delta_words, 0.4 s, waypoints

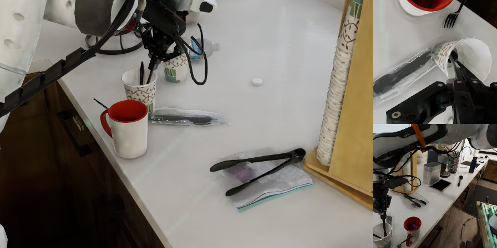R -80 598 1075, -32 95 4, -78 -29 55, 3. Camera 756, 0 58 81, 100 1 0

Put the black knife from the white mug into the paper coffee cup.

R away 2 tipaway 0 close 3
